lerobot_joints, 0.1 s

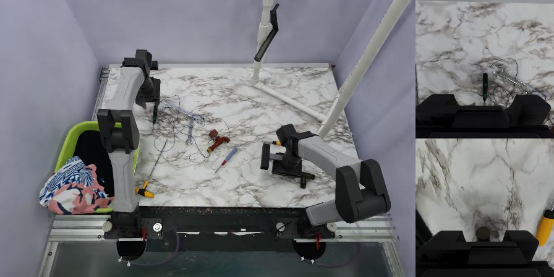R joints 15 83 43 -51 0 -64, 197 -291 18, -1 0 -100, 98 -19 -1, 26. L joints -4 133 127 -69 -1 -5, 469 275 85, 25 0 -97, 2 -100 0, 45. Camera -161 44 948, 49 0 -87, 0 -100 0
{"right_j1.pos": 15.3, "right_j2.pos": 82.8, "right_j3.pos": 43.3, "right_j4.pos": -50.7, "right_j5.pos": -0.3, "right_j6.pos": -64.0, "right_grip.pos": 35, "left_j1.pos": -3.6, "left_j2.pos": 133.3, "left_j3.pos": 126.7, "left_j4.pos": -68.8, "left_j5.pos": -0.9, "left_j6.pos": -4.7, "left_grip.pos": 61}

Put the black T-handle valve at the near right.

{"right_j1.pos": 15.4, "right_j2.pos": 83.2, "right_j3.pos": 43.3, "right_j4.pos": -50.2, "right_j5.pos": -0.3, "right_j6.pos": -63.9, "right_grip.pos": 62, "left_j1.pos": -3.6, "left_j2.pos": 133.5, "left_j3.pos": 127.2, "left_j4.pos": -68.9, "left_j5.pos": -0.9, "left_j6.pos": -4.6, "left_grip.pos": 62}
